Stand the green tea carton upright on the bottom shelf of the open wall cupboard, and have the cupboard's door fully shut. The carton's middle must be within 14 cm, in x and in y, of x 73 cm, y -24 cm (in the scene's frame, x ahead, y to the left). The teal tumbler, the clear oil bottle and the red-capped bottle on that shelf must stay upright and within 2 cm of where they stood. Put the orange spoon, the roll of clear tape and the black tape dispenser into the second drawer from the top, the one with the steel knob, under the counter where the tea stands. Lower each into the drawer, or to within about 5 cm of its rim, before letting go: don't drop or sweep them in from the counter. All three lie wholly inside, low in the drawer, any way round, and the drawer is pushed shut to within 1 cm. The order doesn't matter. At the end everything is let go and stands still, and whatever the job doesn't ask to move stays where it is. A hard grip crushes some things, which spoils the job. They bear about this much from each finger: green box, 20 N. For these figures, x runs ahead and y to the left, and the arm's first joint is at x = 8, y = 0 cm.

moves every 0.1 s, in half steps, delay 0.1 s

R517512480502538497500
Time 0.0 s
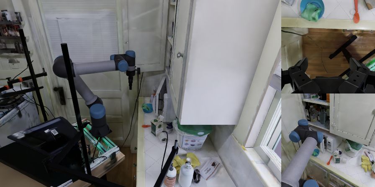C528 R477666581498600500501500400085

R536524461507574493500
R548532445508604491500
R547534447508604491500
R545534446508604491500
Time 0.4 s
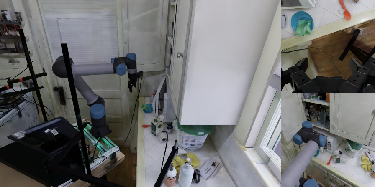C528 R485671572505600503445506417085

R546536444508604491500
R548538440510604492500
R550542437511604493500
R554546427516602493500
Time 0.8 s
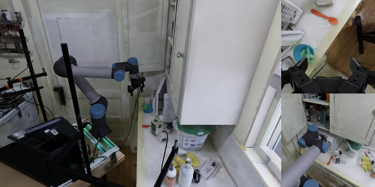C528 R494676563513599504409513460085

R555550421519602495500
R558554413523596497500
R559558412526592500500
R561560408529582499500
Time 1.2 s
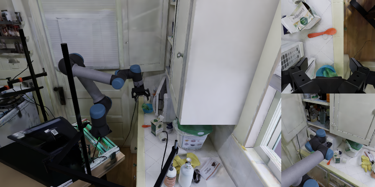C528 R505684548519598507404517521085

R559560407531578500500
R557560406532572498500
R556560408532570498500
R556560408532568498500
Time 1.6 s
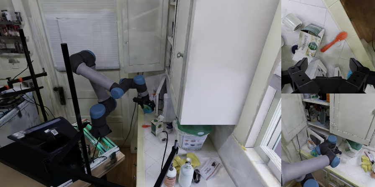C528 R516694531526595516425510565085

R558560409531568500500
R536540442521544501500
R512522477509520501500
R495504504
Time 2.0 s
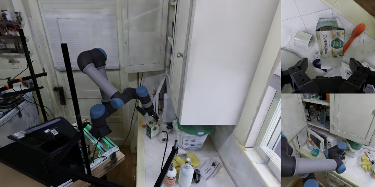C528 R524701519532593519447500585085

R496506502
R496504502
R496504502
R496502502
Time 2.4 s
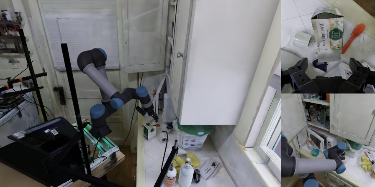C528 R523702519532593519447500585085

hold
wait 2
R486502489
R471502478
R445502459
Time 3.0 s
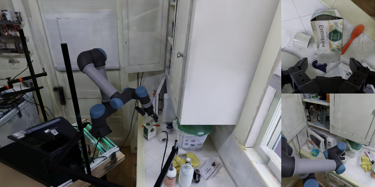C528 R520702517532593520447500585085

R433502449
R438520452502500497500
R455536466503500495500
R486554489505500491500
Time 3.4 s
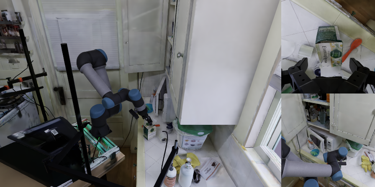C528 R510705510533592521447500585085

R504558500505500491500
R518564509506500490500
R518566509505500491500
R514554508505500491500
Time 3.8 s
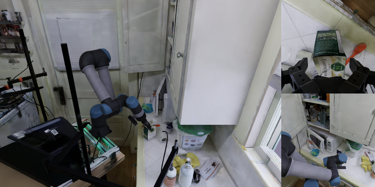C528 R512716511538589523447500585085

R512544507504500493500
R507528504
R507522504
R503512502
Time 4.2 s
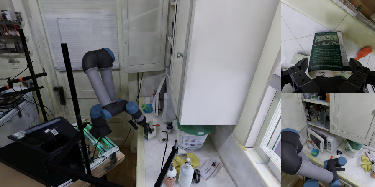C528 R513722511541588525447500585085

R503508502
R502504501501500498477
R502502501501500498477
R500502500501500498479
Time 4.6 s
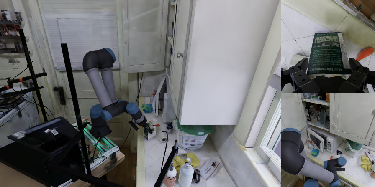C528 R514723512541587525447500585069

R500500500500500500493
hold
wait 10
R501484503
R499470506
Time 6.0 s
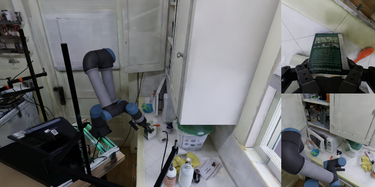C528 R514723512541588525447500585062

R498438511
R498420515
R499388528
R500374538500504500500
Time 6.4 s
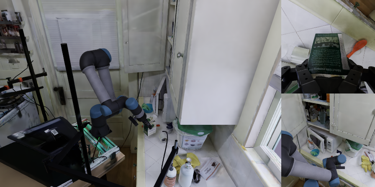C528 R513710515541587526447500585062

R503364553500508500500
R506368560500514500500
R510376576499518497500
R513382586499522497500
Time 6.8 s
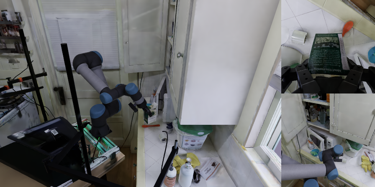C528 R514686525543587523454500589062

R515390594499526497500
R516392597500528500500
R518392598501528498500
R518392598501528498500
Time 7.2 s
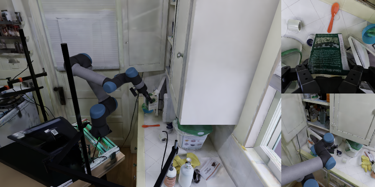C528 R517667542547587515469500595062

R518392598499528497500
R518394598499528497500
R519394599499528497500
R518396598501528498500
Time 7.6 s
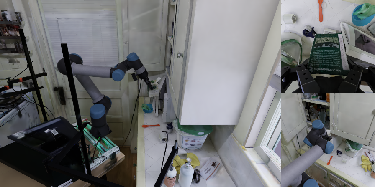C528 R521645562550586506488500599062

R528400599500526500500
R539406601501526498500
R565426601499522497500
R580442598499520497500
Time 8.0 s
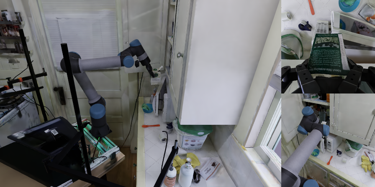C528 R527631578551586499503500600062

R588472578500512500500
R585490561500508500500
R565506535
R550506526
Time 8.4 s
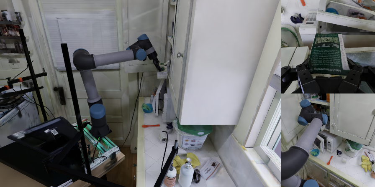C528 R544628590551586495508500600062

R524504510
R510500506
hold
hold
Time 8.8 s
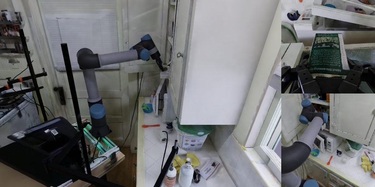C528 R546628591551586495508500600062

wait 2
R515500502
R529502506
R553506505
R564506502
R574510498
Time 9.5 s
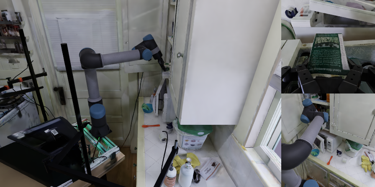C528 R553629592551586495509500600062

R571510499
R564512499
R557512499
R543514498
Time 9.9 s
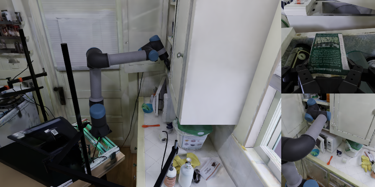C528 R565631592551586495509500600062

R534514498
R523512497
R515512498
R508510498
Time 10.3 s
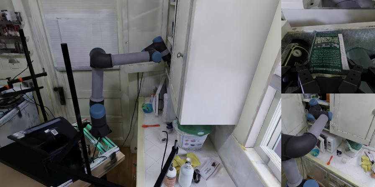C528 R569633592551586495509500600062

R504510498
R501510498
R501510498
R501506498
